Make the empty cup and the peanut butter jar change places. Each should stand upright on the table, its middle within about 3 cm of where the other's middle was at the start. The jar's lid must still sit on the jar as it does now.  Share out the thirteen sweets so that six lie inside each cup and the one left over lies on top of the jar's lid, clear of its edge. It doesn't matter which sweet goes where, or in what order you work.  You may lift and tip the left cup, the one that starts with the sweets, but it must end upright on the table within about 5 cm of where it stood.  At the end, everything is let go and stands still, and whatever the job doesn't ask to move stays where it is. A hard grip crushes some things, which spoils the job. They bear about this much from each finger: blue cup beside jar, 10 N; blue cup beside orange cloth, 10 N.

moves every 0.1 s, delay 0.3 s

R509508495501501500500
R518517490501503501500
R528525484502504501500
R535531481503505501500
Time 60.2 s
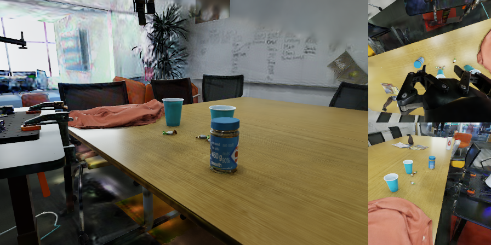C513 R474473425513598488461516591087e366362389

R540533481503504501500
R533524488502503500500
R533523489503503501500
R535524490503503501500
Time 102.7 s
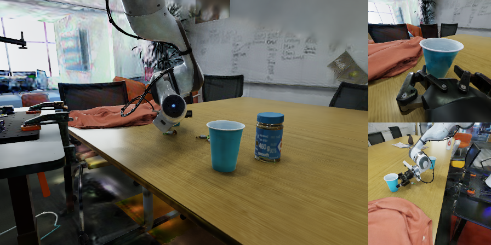C513 R488556518497529596600500503088e448442403

R498499513
R497499513
R497499513
R499500510
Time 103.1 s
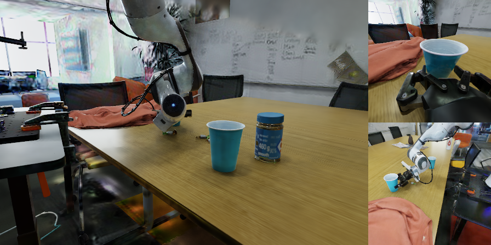C513 R488556520497529596600501503088e448442405

R500500507
R501501505
R501501504
R501501504
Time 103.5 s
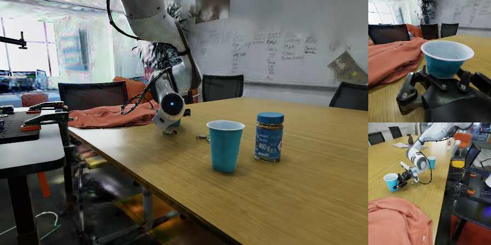C513 R487555523497529596600501503088e448442406

R501500504
R501500504
R500501503
hold
hold
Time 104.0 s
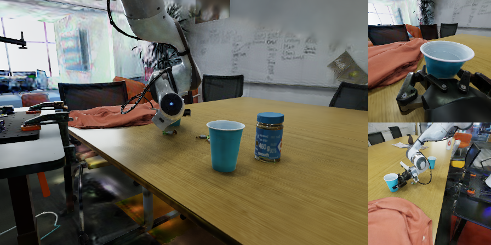C513 R487555523498529596600502502088e448443406

R500501498
R500500498
hold
hold
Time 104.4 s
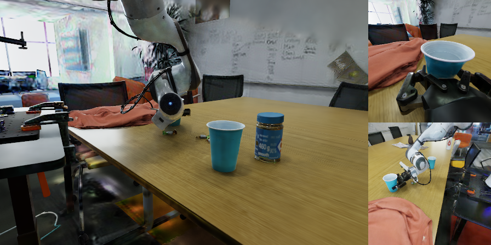C513 R487556524498529596600500501088e447443407

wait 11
R499499503
R499499506
R499499506
R500499505
R501500503
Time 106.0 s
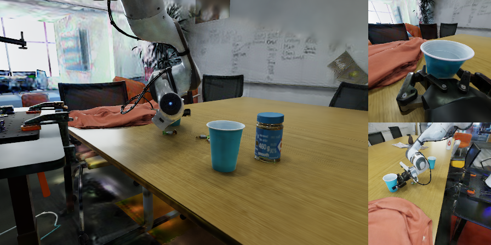C513 R487556524498529596600500502088e447442407

R502500502
R502494501503501501500
R501487501507501501500
R500480502510501501500
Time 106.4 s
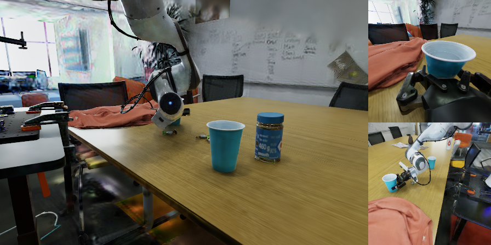C513 R487555525498529596600500502088e447442408

R501476500513501500500
R501474498514501500500
R500473497515501500500
R498473497515501500500
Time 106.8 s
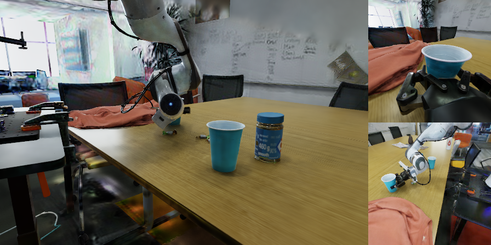C513 R487551527498523597600500502088e447442407

R496474498515501501500
R495472492512501502500
R495469485508501503500
R494470473505503510500
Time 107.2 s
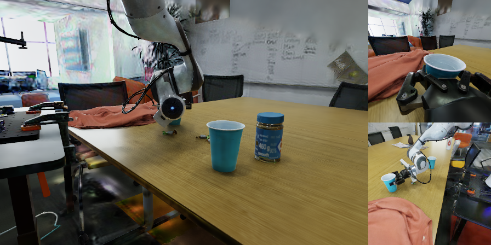C513 R488544527498511599600500502088e448442404

R493470464504504517500
R491472456503505524500
R490474453503505527500
R489476452503505529500
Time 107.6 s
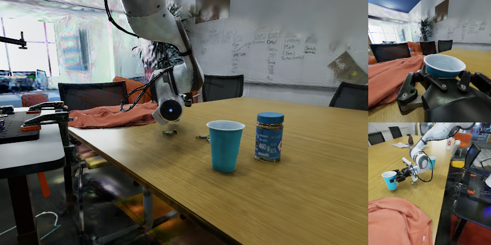C513 R488538522501505600600508499088e449440398

R488478453503505529500
R487480454503505530500
R487482455504505529500
R487485455504505529500
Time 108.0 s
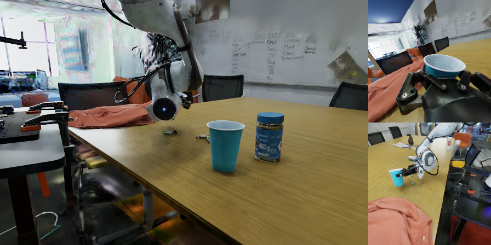C513 R488535509506504600594534493088e448435387

R488487454505505529500
R488489454505504529500
R489489454506503529500
R489491455506502529500
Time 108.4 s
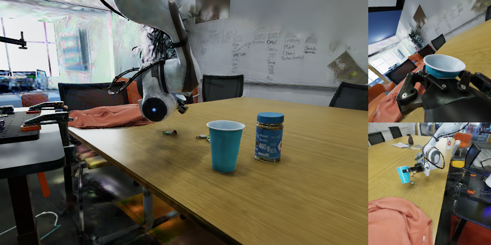C513 R487533497511504599582557489088e447430379

R488492457506500528500
R487492470505498520500
R486494474505497518500
R486495479505496517500
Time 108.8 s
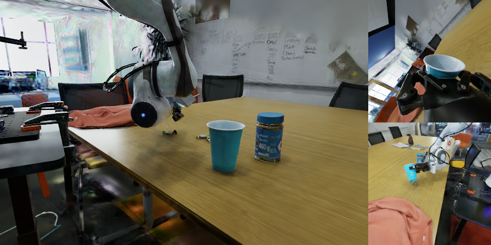C513 R487534482516504599558580487088e445427371

R486496481505496516500
R488496483504496513500
R489497487504496511500
R490498490504496509500
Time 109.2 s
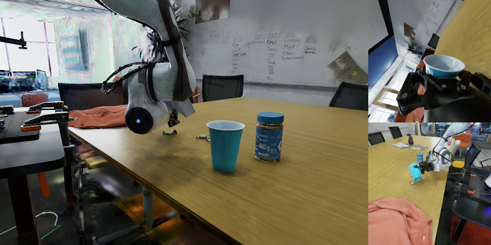C513 R486536474516503599543590490088e444427368

R490498493504497508500
R492499495504497508500
R492500496504497507500
R492501496504497507500
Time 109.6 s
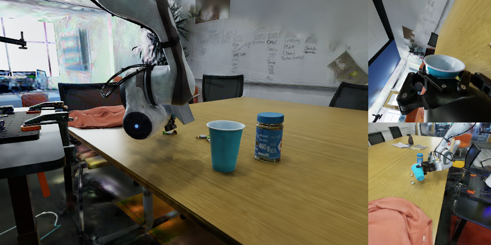C513 R485537471515504599534594491088e444427367

R493501497504497506500
R494500499504497504500
R495498501503497502500
R495498503503497501500
